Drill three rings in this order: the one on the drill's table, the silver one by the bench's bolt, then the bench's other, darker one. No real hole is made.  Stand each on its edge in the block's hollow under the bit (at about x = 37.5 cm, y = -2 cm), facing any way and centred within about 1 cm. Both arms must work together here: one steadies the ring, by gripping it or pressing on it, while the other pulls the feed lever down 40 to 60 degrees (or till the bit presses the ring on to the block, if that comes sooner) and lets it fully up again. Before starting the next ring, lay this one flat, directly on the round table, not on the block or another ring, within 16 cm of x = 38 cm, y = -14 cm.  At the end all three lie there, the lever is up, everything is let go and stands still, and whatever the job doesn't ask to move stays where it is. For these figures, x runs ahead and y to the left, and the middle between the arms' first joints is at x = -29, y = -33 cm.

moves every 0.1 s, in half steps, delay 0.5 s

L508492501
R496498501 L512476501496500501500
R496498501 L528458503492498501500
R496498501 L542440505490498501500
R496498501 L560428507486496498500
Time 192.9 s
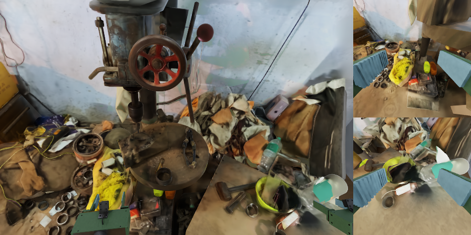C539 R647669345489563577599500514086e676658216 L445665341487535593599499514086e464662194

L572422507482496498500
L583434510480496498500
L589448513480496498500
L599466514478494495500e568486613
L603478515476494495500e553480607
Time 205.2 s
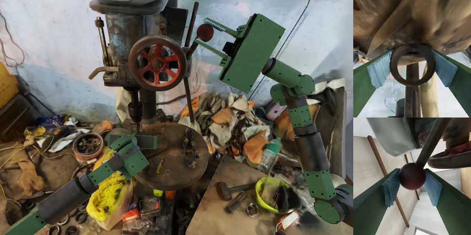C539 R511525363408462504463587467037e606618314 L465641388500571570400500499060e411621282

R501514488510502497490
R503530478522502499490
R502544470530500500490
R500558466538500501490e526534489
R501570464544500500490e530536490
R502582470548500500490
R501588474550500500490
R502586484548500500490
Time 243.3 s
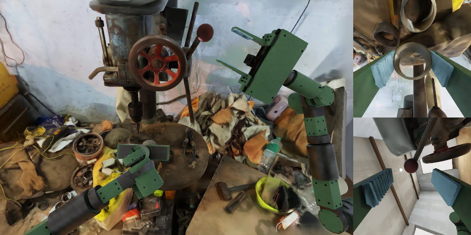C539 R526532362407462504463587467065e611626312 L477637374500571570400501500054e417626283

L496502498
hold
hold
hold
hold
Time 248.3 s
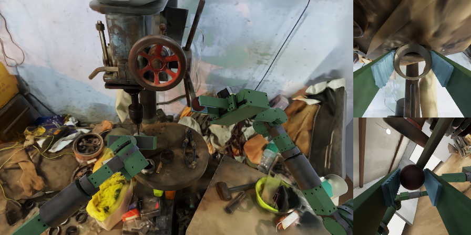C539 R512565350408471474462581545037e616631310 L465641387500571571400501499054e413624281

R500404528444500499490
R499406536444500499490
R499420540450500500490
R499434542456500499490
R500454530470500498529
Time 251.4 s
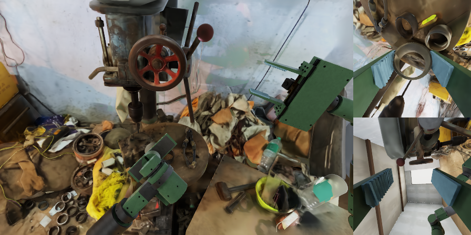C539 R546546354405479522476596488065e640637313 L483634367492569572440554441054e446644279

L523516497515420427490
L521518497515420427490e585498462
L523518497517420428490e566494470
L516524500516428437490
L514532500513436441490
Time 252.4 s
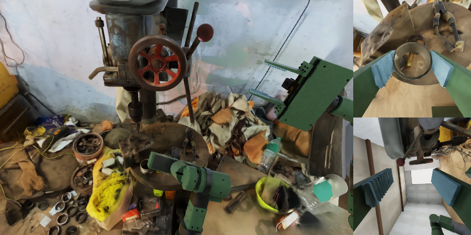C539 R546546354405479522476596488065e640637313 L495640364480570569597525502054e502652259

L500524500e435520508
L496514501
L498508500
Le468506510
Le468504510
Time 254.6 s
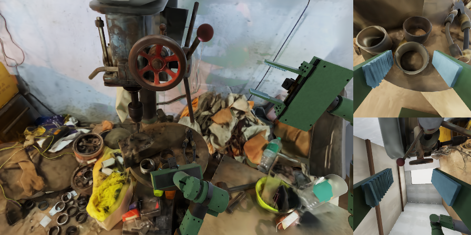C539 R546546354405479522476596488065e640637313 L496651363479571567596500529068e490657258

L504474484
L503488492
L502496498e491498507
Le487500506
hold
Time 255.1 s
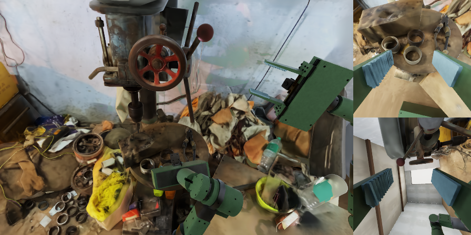C539 R546546354405479522476596488065e640637313 L498636354480571567596500529068e489653266

hold
hold
hold
hold
hold
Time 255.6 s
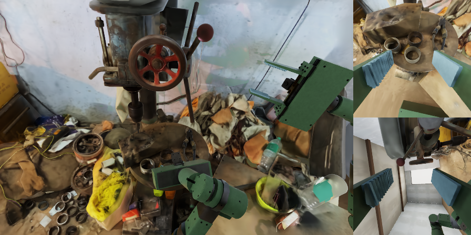C539 R546546354405479522476596488065e640637313 L499633353479571567596500529068e489652268

hold
hold
hold
hold
hold
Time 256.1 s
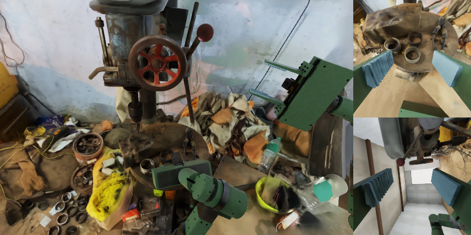C539 R546546354405479522476596488065e640637313 L499633353479571567596500529068e488652268

hold
hold
hold
hold
hold
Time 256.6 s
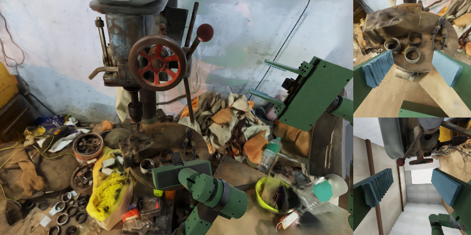C539 R546546354405479522476596488065e640637313 L499633353479571567596500529068e488652268

done
